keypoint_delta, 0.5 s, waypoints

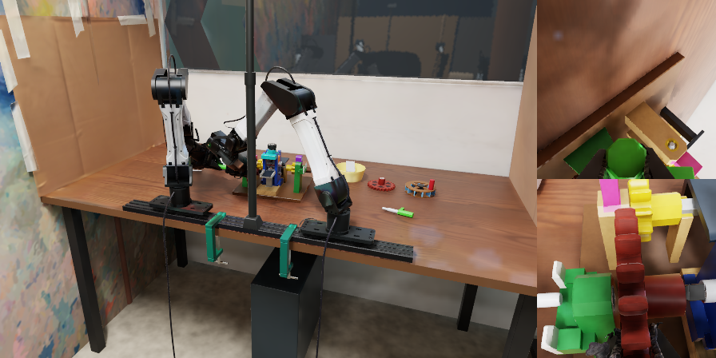R -71 494 1348, 26 56 79, 95 2 -32, 11. L -185 497 1416, 66 64 40, 21 -67 72, 17. Camera 575, 0 36 93, 100 0 0

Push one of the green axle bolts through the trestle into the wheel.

R512495497511502496490502503 L500500500496511488503488512
